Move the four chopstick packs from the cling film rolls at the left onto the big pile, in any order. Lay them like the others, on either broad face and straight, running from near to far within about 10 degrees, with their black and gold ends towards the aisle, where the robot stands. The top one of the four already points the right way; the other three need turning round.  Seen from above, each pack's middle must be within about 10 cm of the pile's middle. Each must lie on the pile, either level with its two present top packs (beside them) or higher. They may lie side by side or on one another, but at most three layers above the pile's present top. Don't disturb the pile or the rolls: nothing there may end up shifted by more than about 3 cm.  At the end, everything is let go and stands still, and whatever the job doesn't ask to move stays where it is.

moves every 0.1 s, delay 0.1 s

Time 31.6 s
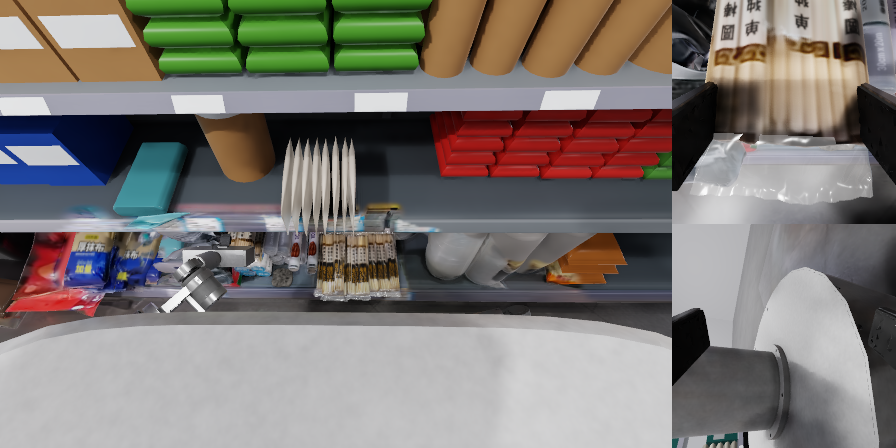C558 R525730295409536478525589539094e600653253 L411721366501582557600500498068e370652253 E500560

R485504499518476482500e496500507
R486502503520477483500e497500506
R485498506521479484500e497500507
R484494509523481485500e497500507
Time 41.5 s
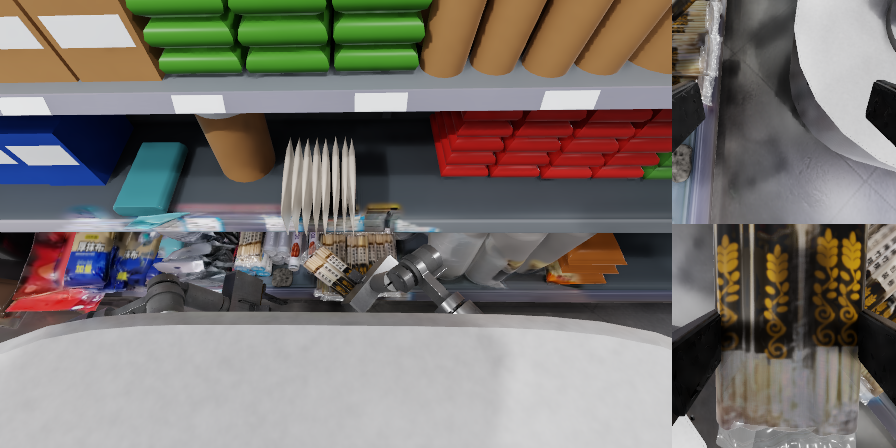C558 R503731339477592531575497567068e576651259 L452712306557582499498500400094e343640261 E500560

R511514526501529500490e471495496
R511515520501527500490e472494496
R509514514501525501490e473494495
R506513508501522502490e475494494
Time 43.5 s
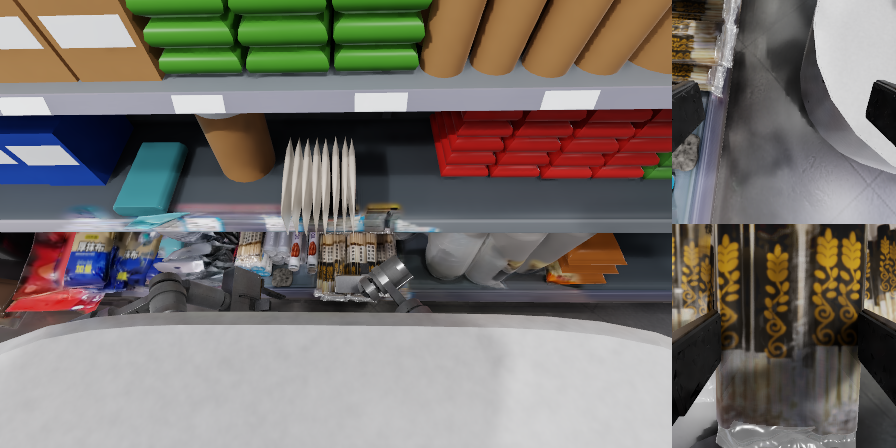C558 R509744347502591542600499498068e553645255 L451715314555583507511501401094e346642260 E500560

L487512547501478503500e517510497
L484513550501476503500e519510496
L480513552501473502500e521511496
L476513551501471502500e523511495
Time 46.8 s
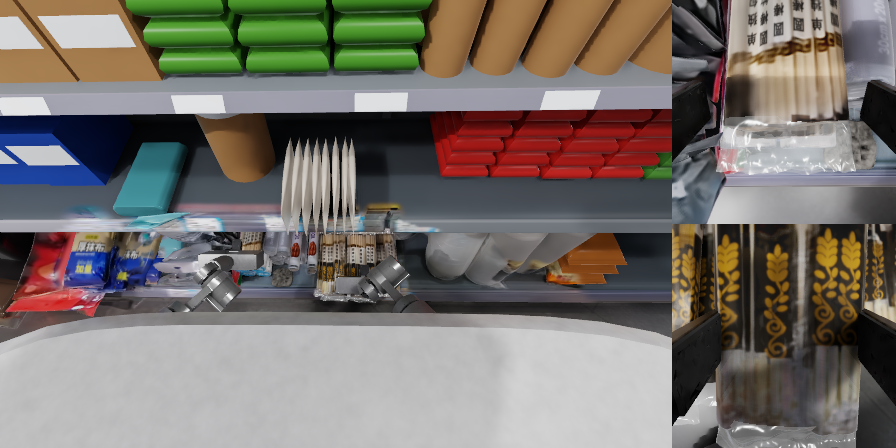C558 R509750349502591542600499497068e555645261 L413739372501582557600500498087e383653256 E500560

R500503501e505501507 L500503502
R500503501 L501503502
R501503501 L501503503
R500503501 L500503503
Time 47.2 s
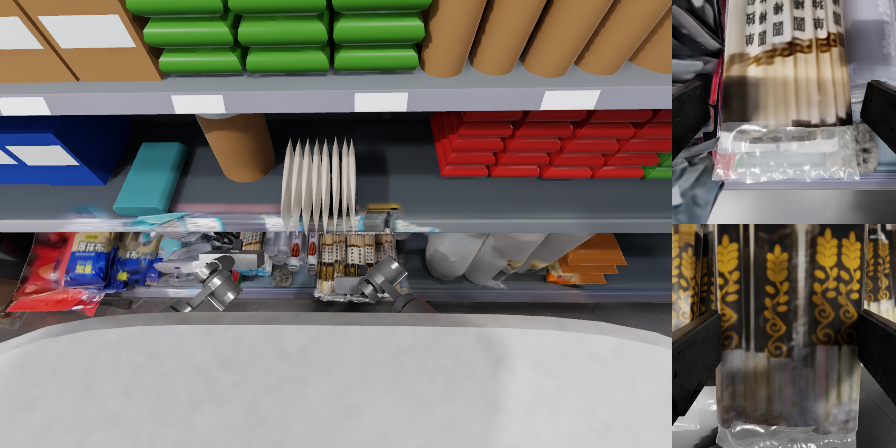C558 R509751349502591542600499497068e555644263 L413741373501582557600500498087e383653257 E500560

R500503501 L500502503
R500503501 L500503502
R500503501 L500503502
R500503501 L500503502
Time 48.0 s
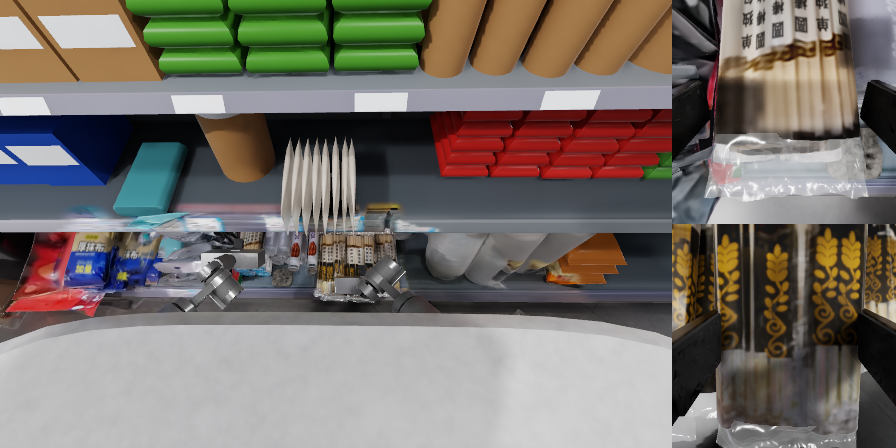C558 R508753349501591542600500498068e556644266 L413742374501582557600500498087e384653259 E500560

hold
hold
hold
R500500501500500500514 L500500500500500500460
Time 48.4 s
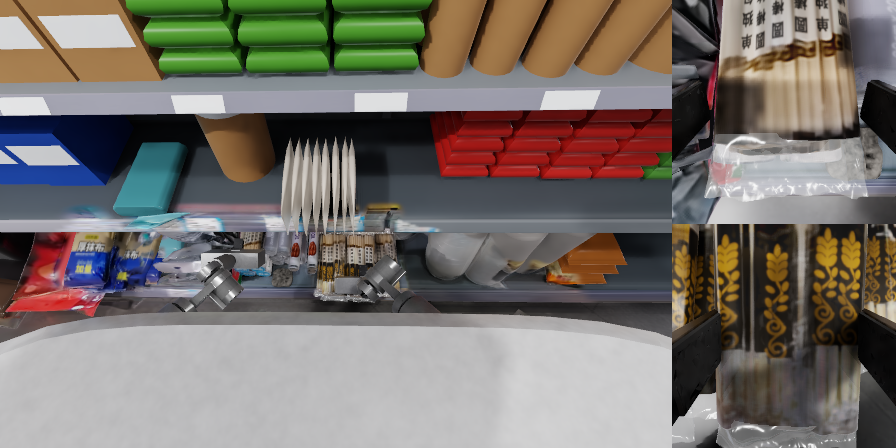C558 R509753350501591542600500497068e556644266 L413742374501582557600500498087e384653259 E500560

R500501500500500500514 L500500500500500500460
R500500500500500500507 L500501500500500500478
L501500500500500500480
L500500500500500500480
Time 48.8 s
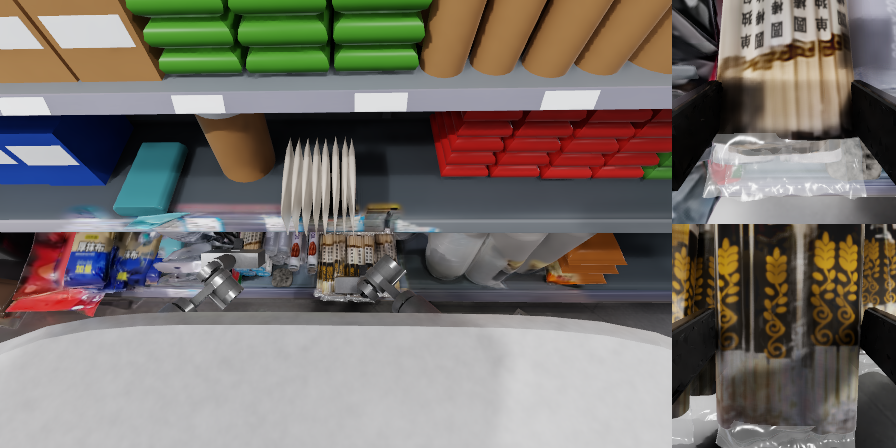C558 R509753350502591542600499497081e556644265 L413742374501582557600500498068e383653258 E500560

L500500501500500500480
R500490496 L500486496
R500480493 L500471491
R501478488 L499467487
R501477486 L498468483
R501477484500500500512 L498468480
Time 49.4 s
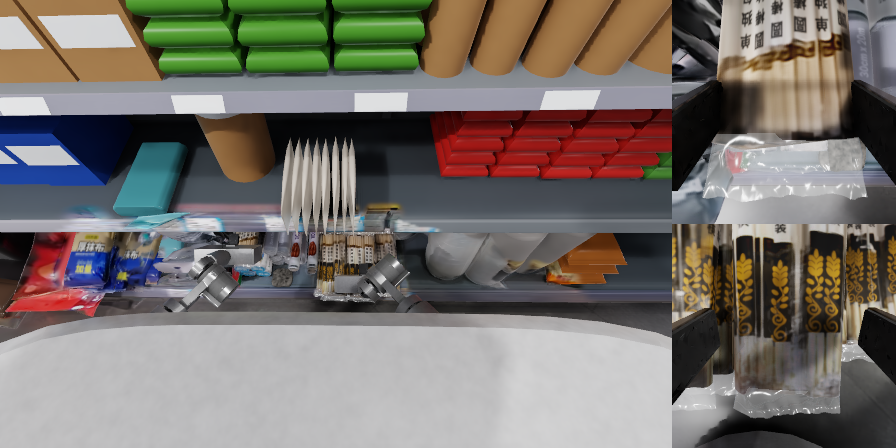C558 R508743346501591542600500497081e559647259 L413728371501582558600500498068e380654254 E500560

R501477483500500500512e512508485 L498467479
R501488489e509505494 L499482487
R501498497 L500496496
hold
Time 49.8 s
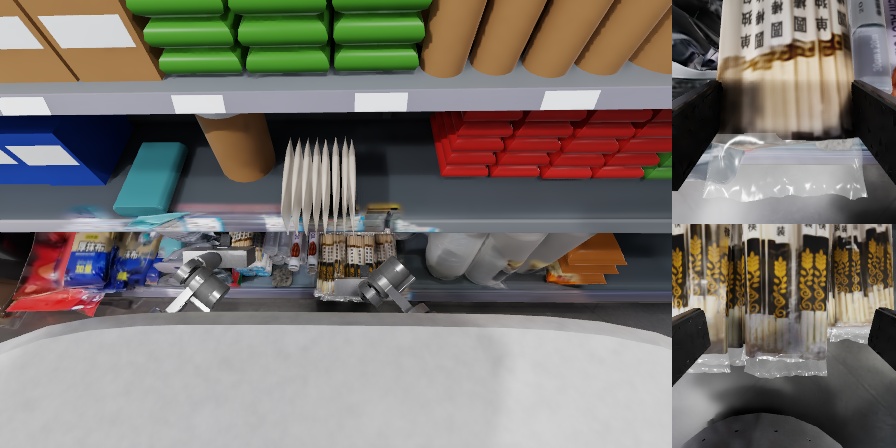C558 R509737342501591542600500498093e562649254 L412721365501582557600500499068e378654248 E500560

hold
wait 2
R499499501500499500500e501500501
R497496503500496500500e505501504
R495491506501491500500e511502508
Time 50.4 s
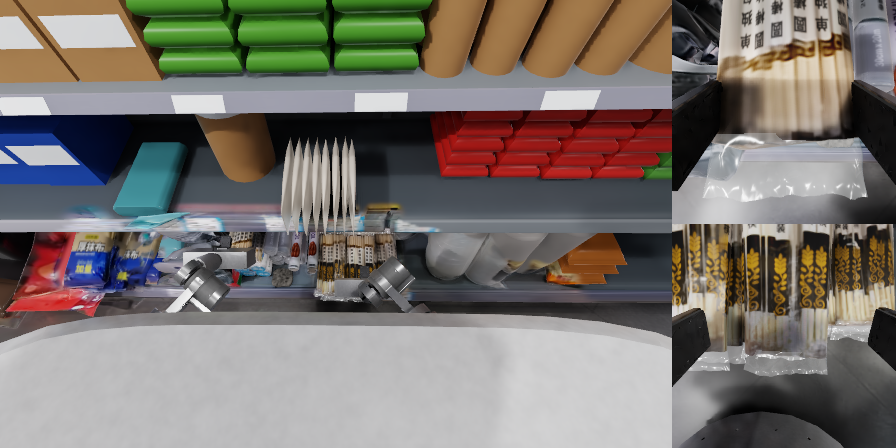C558 R508737342500591542600500500093e564649255 L412721365501582557600500498068e378654248 E500560

R493487508501486500500e517503511
R492484507501482500500e521503514
R490481504501479500500e526502517
R489480499501476499500e529502519
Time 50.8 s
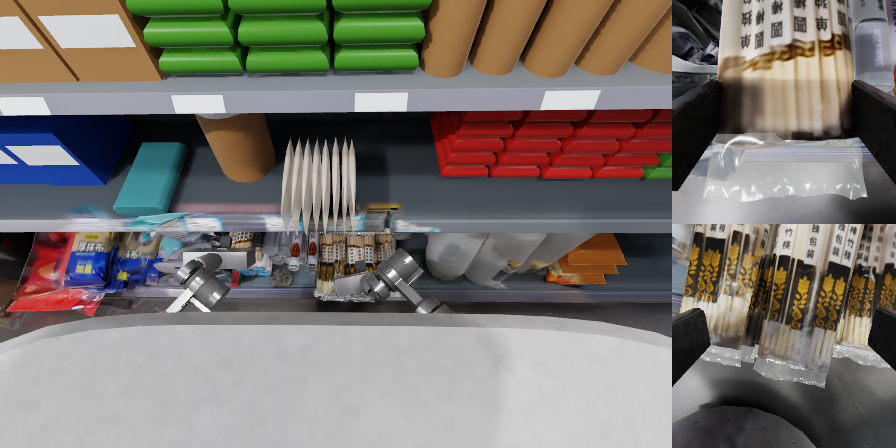C558 R504730344489590542597499526093e572650260 L412721365501582557600500498068e378654248 E500560

R488479493501472499500e532500520
R488480485501469499500e535499520
R491482477501468499500e537498520
R494483469501467499500e537496520
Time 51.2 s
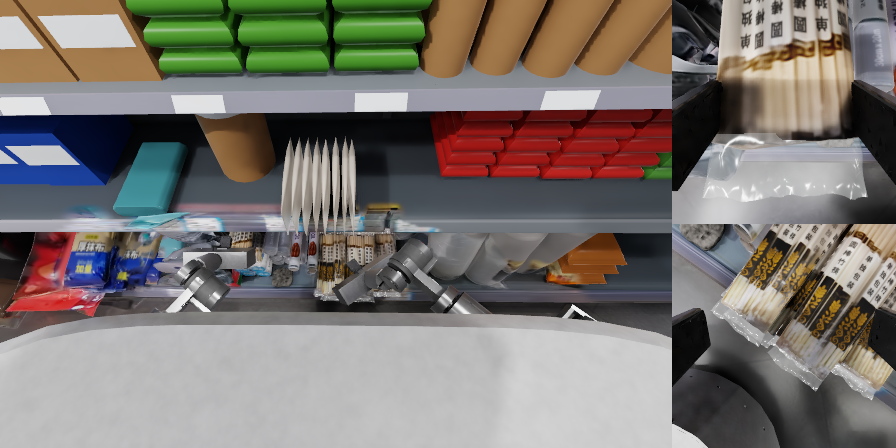C558 R498722338473590534575498566093e585650268 L412721365501582557600500498068e378654248 E500560

R498485462500467499500e536494519
R503488458499467499500e534493518
R507490456499469499500e532492516
R510491456499472499500e529492514
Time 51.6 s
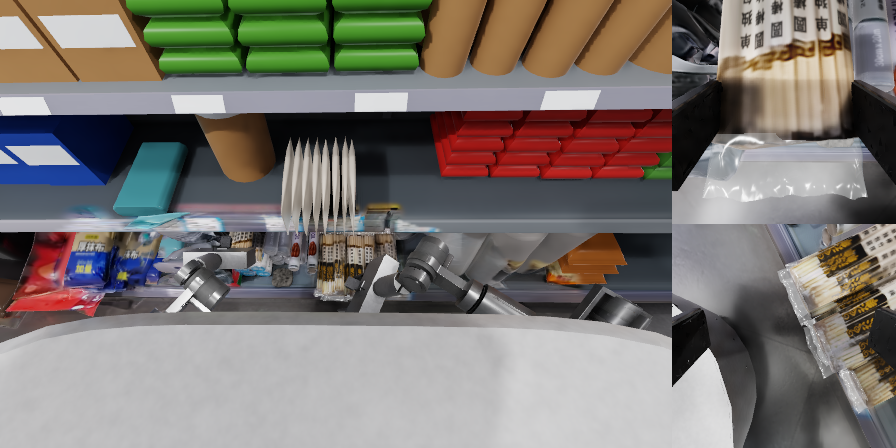C558 R497716320461591517535497594093e599647275 L412721365501582557600500498068e378654248 E500560

R511493459499476500500e525492512
R511495465498480500500e520493509
R510496474498485500500e514495507
R507497486499492500500e508497504
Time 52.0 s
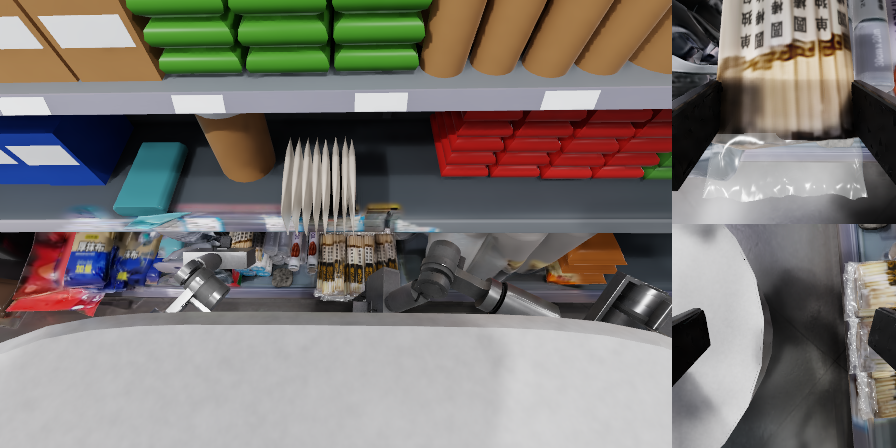C558 R501713305458591502505500600093e608645278 L412721365501582557600500498068e378654248 E500560

R503499495e503499501
hold
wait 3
L502501500500502501490e499500501
L506502498499505501490e497500502
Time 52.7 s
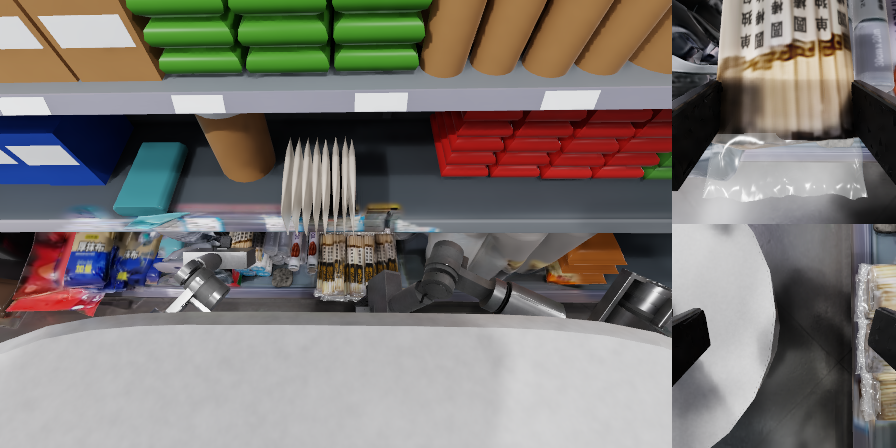C558 R502713304458591501503500600093e609644279 L412721365501582557600500497068e377654248 E500560

L513503494498509501490e495499502
L519503491497513501490e493499502
L524504487497517501490e491499503
L529505484497520501490e489498503
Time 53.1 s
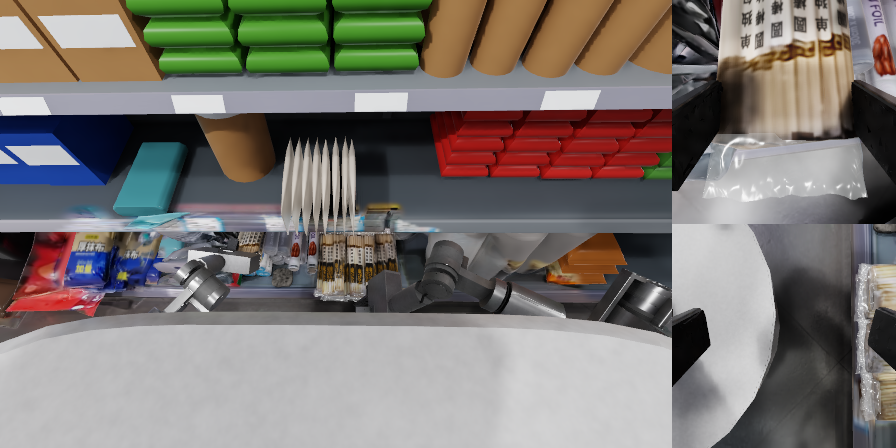C558 R502713304458591501503500600093e609644279 L420722361510584553598502478068e375653249 E500560

L532505479497523502490e487498504
L534505474497526502490e486497504
L535504470497528501490e485497504
L536503466498529500490e485496505
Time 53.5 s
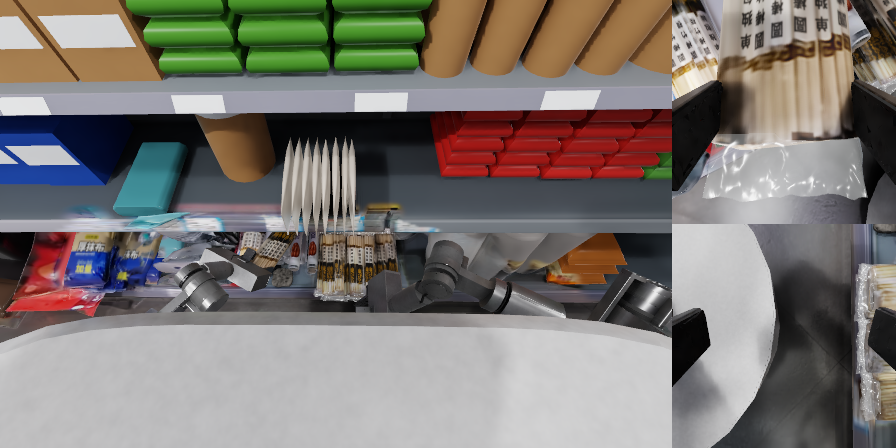C558 R502713304458591501503500600093e609644279 L434724350526587542582503442067e369652251 E500560

L536502462498529499490e485496505
L533502459498529499490e485496505
L531500457499529498490e485495505
L528499456500528497490e485495504
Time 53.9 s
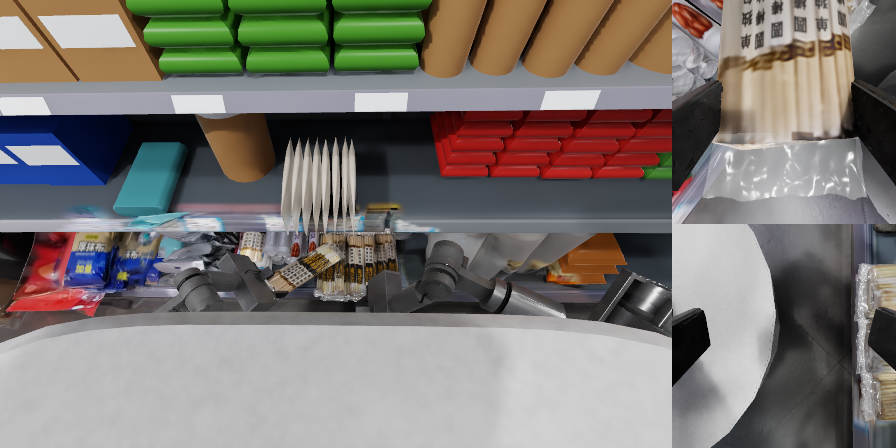C558 R502713304458591501503500600093e609644279 L448724333543587524549501413067e363650253 E500560

L525498456500526497490e486495504
L521496458500524496490e488496504
L517495461500521496490e489496503
L513496466500517496490e490496503
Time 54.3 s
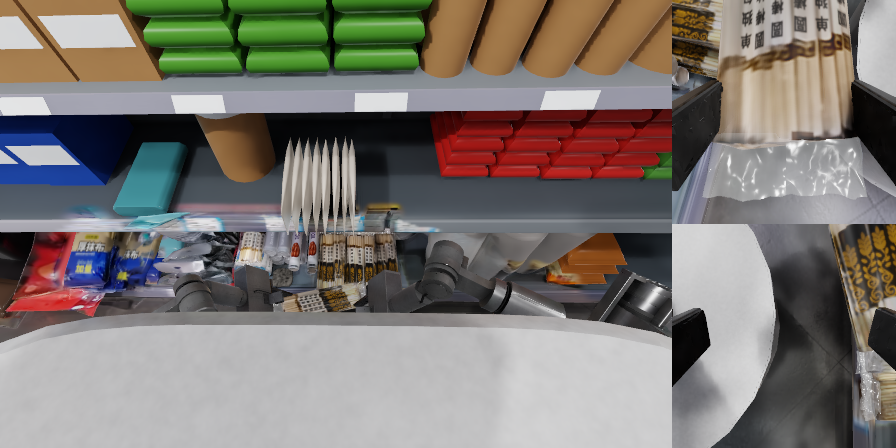C558 R502713304458591501503500600093e609644279 L457723315554584507514500401067e358648255 E500560

L511496472500514497490e492497503
L507497480500510498490e495498502
L504498489500506498490e497499501
L501500495e498500500
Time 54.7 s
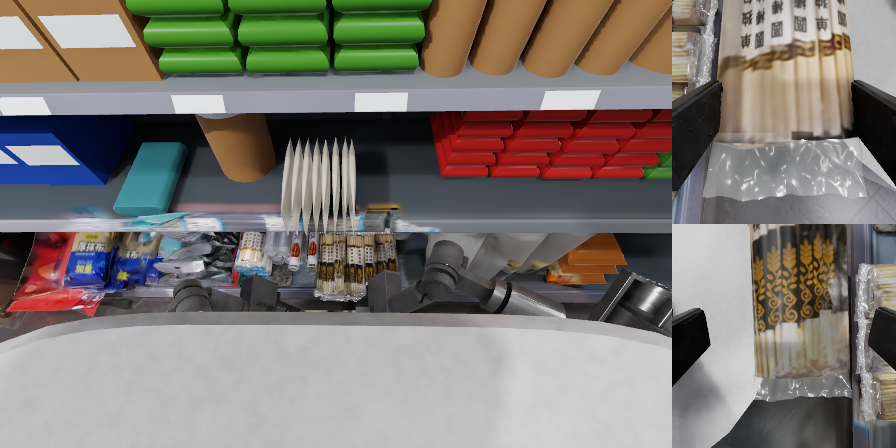C558 R502713304458591501503500600093e609644279 L461721306557582499498499400067e356647256 E500560

hold
hold
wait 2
R498504500
R497507501
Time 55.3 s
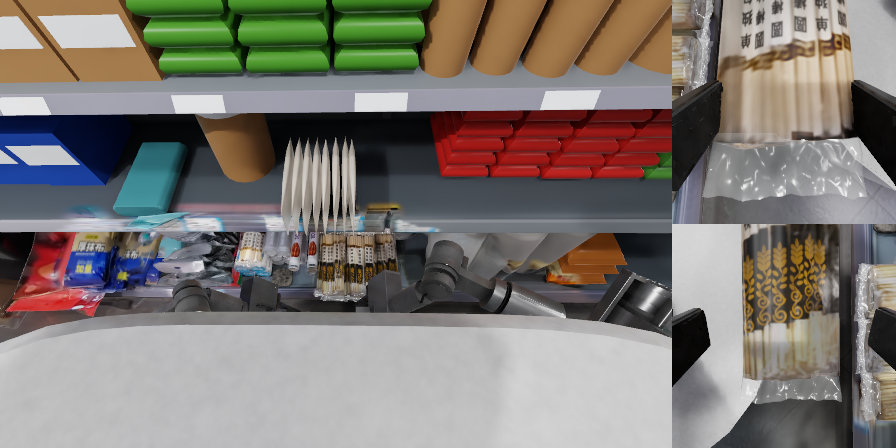C558 R502714304458591501503500600093e609645278 L461721306557582498498499400067e355647256 E500560

R497507501e490510482
R497506500e488513476
R496506498
R497505500
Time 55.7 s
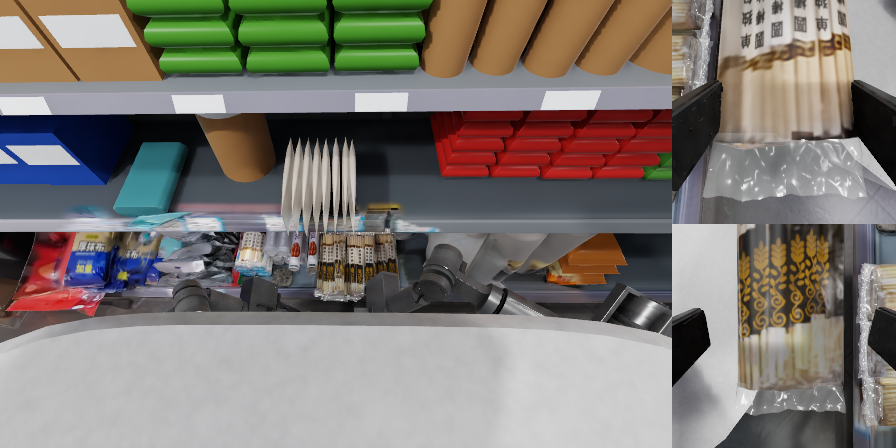C558 R501716304458591501503500600093e605647272 L461721306558582498498499400067e355647256 E500560

R498504500e490508484
R498504500e488509479
R497505498
R498504499
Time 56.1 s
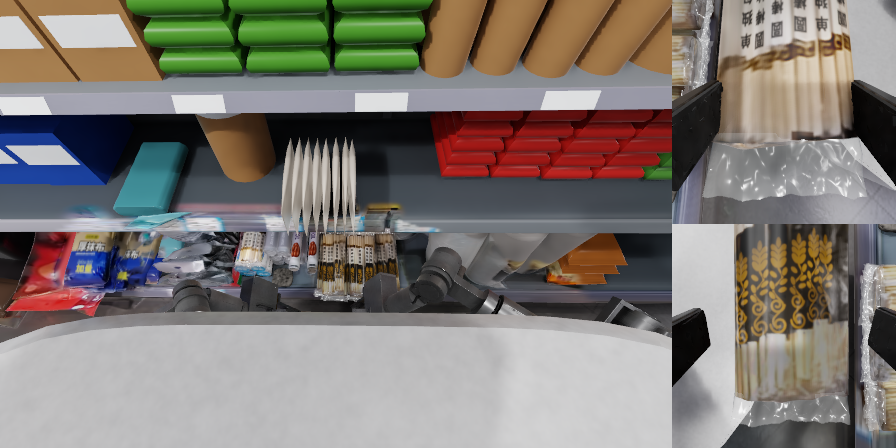C558 R500718304458591501503500600093e602650268 L461721306558582498498499400067e355647256 E500560

R498503500
R498504500e492504489
R498504500e491505487
R498504499
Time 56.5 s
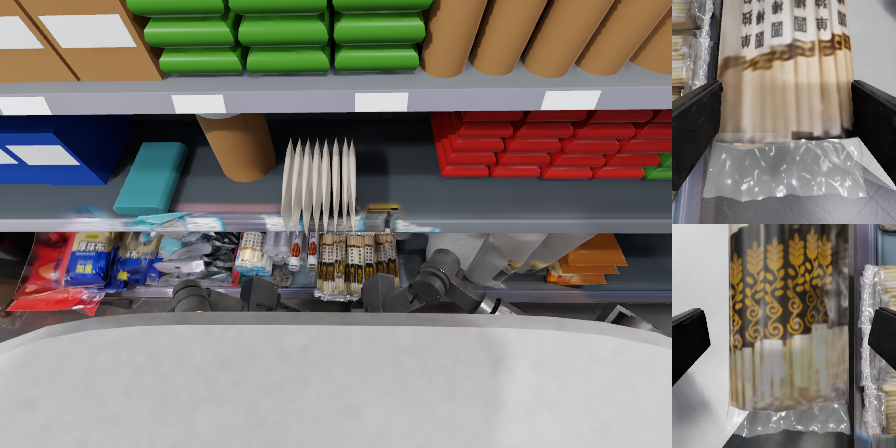C558 R499719304458591501503500600093e600650266 L461721306558582498498499400067e355647256 E500560

R498504500
R498503500
R498503500
R498504500
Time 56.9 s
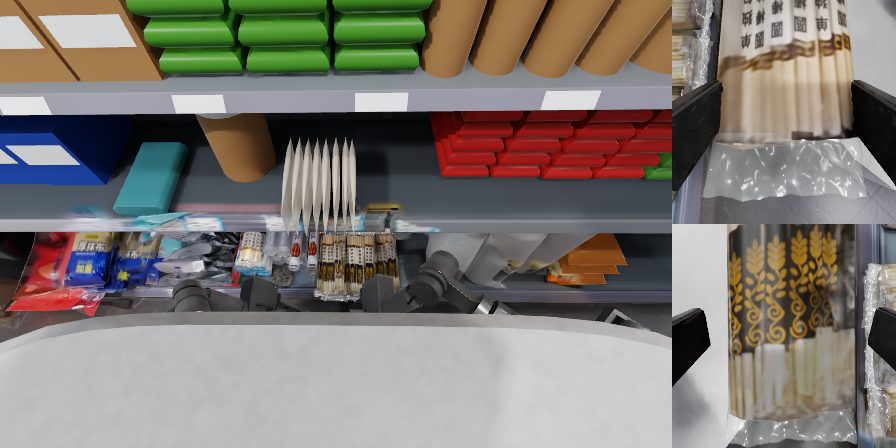C558 R498720305458591501503500600093e599651264 L461721306558582498498499400067e355647256 E500560

R498503500e494503493
R500501500500500500460e495503493
R500500499500500500460
R500500500500500500472
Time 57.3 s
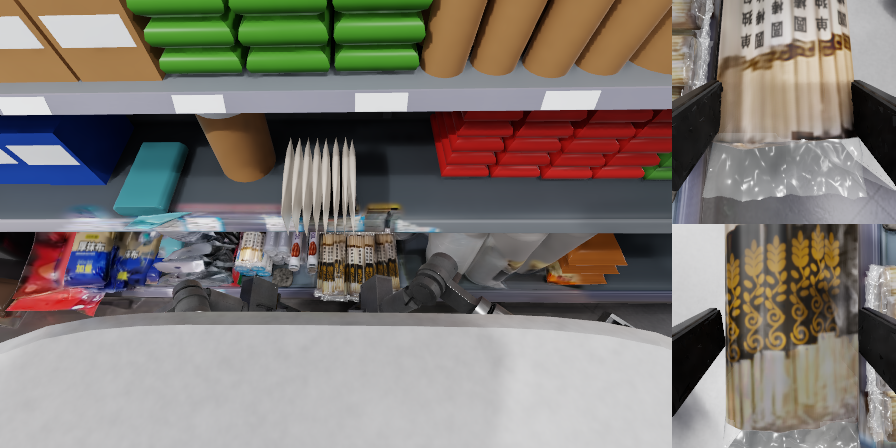C558 R498721304458591501503500600068e598652263 L461721306558582498498500400067e355647256 E500560

R500500500500500500480
R500501500500500500480
R500501500500500500480
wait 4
L500500500500500500527
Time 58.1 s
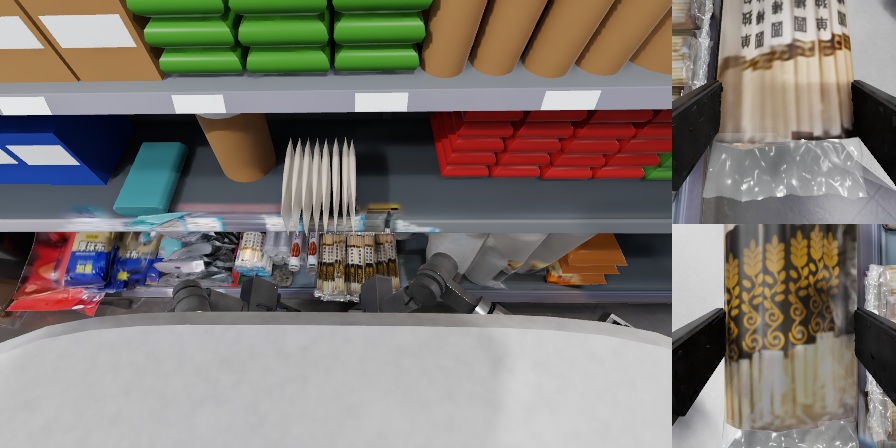C558 R498721304458591501503500600068e598652263 L461721306558582498498500400067e355647256 E500560

L501500500500500500527
L501500500500500500515
hold
hold
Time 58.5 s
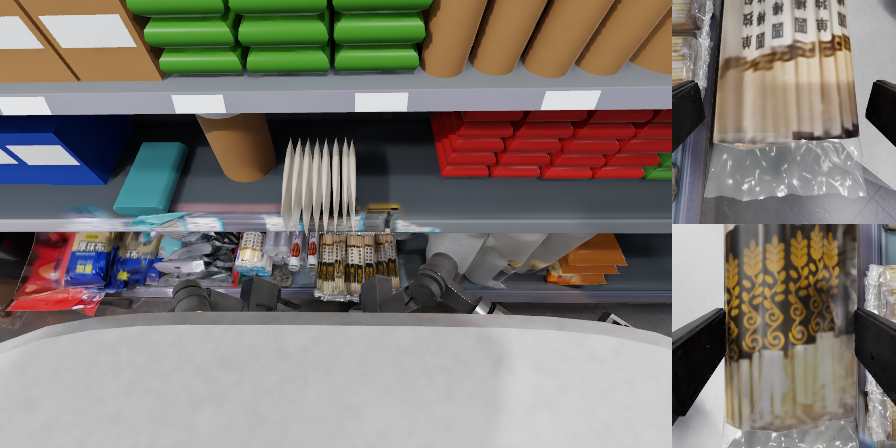C558 R498721304458591501502500600068e598652263 L461721306558582498498500400094e353646256 E500560

hold
L485483500
L470465500
L478477500
L493495500
hold
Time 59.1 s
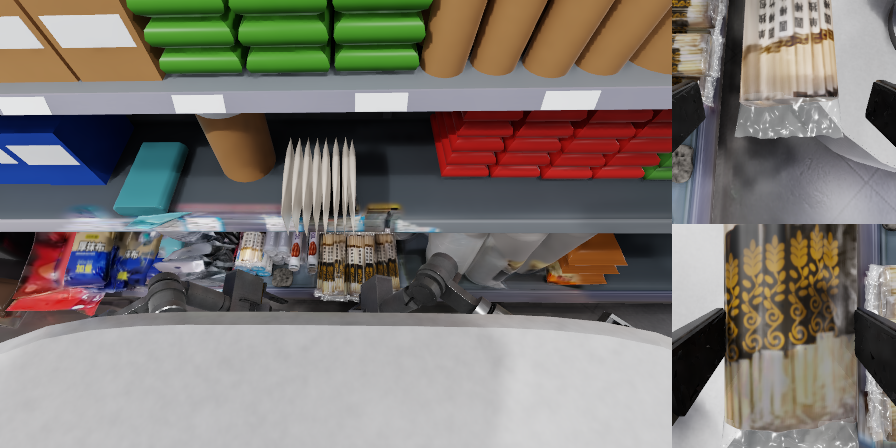C558 R498721304458591501502500600068e597652263 L453712307557582499498500400094e347643257 E500560

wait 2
R499500502500502500490e498500500
R499502510500506499490e495501499
R498504520501511499490e490501499
R497504530501516499490e486501498
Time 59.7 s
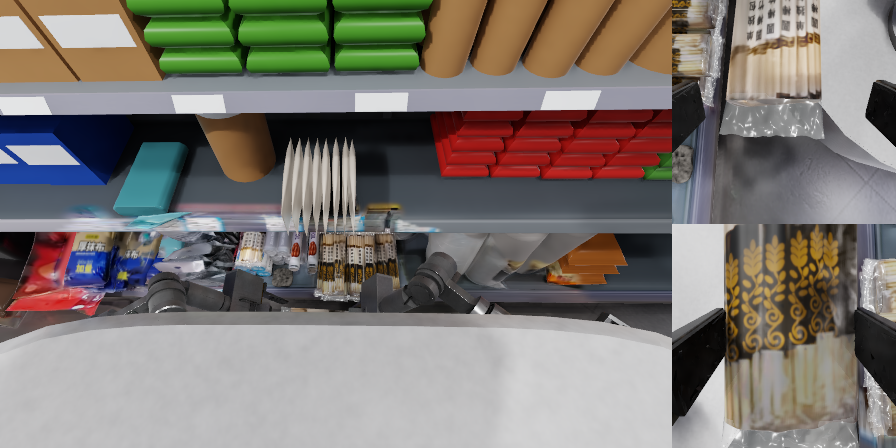C558 R498722309460591505511500599068e595652262 L453712307557582499498500400094e347643257 E500560

R498506537501520499490e481501497
R500507542501524499490e478501496
R502508543501527499490e475500495
R504508543501529499490e472499495
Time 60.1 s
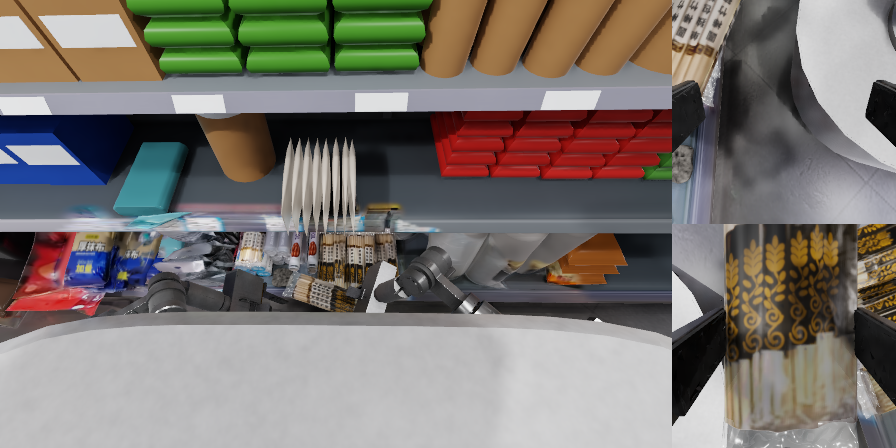C558 R499725326466592520545498589068e586652261 L453712307557582499498500400094e347643257 E500560

R506509541501530499490e471499494
R508510537501531500490e470498494
R509511532501530501490e470497493
R510512526501529501490e470496493
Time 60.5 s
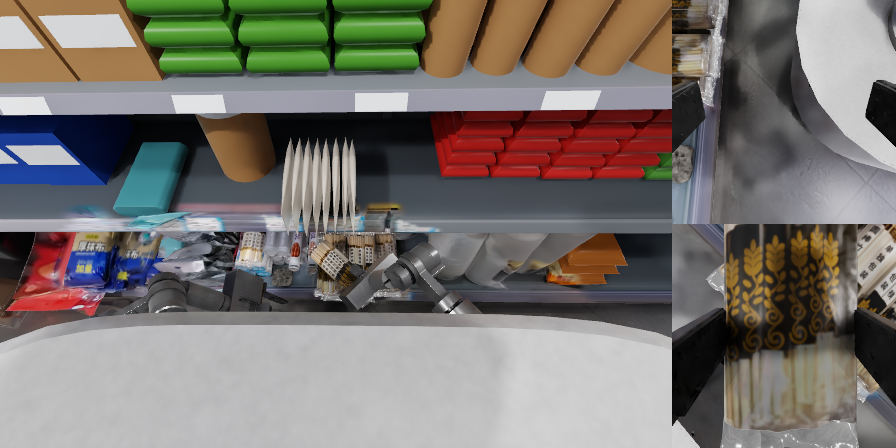C558 R503730342479592534580496559068e575651259 L453712307557582499498500400094e347643257 E500560

R510513520500528501490e470495493
R509513513500525501490e471494493
R507512508501523501490e473494493
R505512504501521501490e476494493
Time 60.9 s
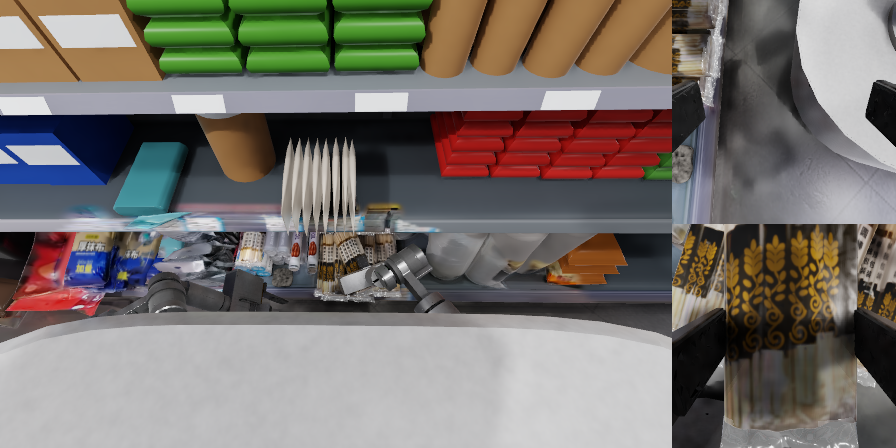C558 R508735348493591540597497523068e563649256 L453712307557582499498500400094e347643257 E500560

R503511501500517501490e478493494
R502509498500514501490e482494495
R500507497500511501490e486495495
R500505497500508501490e489497496
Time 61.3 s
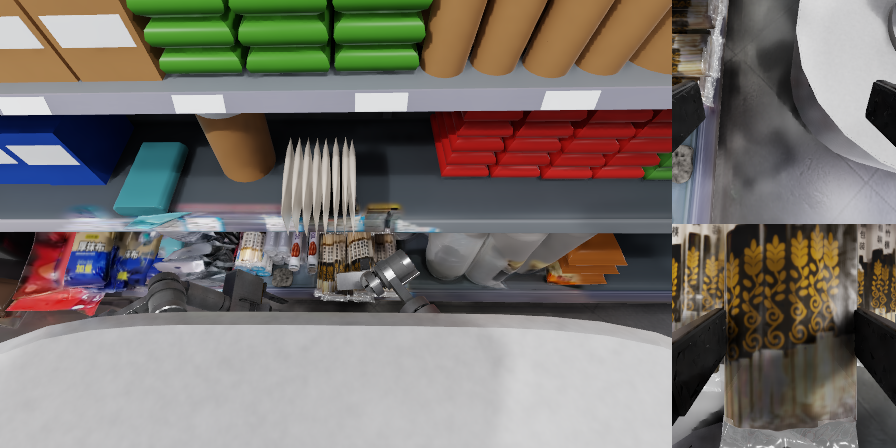C558 R509739348501591541600499501068e556647254 L453712307557582499498500400094e347643257 E500560

R499502498501504501490e494498497
Re498500499
hold
hold
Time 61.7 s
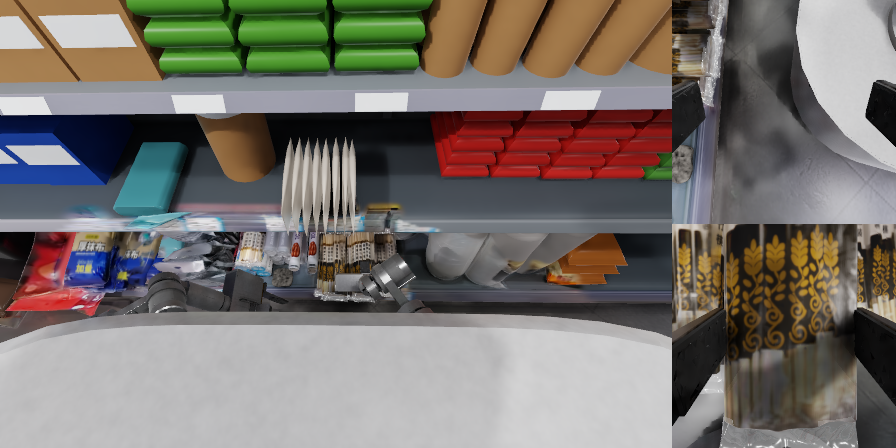C558 R509740347501591542600499498068e554646253 L453712307557582499498500400094e347643257 E500560

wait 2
L499501503501499501500e501501499
L498504512501495501500e504502499
L496508524501490502500e508504499
L492511534500485503500e512506498
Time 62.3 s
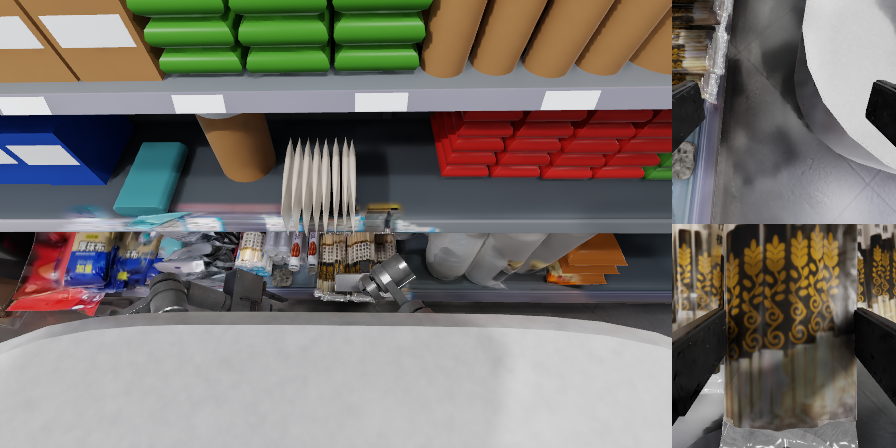C558 R509740347501591542600499498068e554646253 L452714311556583503505501400094e349644256 E500560

L489513543501480503500e515508497
L485515549501477503500e518509496
L481515553501474503500e521509496
L477515554502471502500e523510495
